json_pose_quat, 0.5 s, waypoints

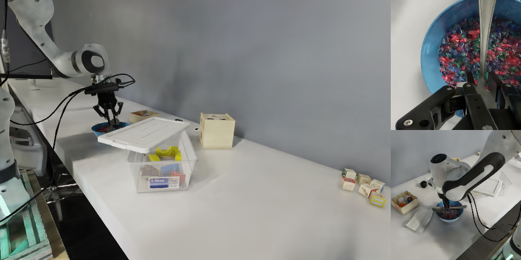R 417 157 89, 10 -13 -99, -85 51 -15, 24. Camera 60 -749 367, 68 66 -32, 71 -71 6
{"arm": {"position": [0.417, 0.157, 0.089], "rotation": [0.010, -0.487, 0.869, -0.082], "gripper": 0.024}}

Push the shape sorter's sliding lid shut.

{"arm": {"position": [0.417, 0.157, 0.141], "rotation": [0.007, -0.491, 0.868, -0.077]}}
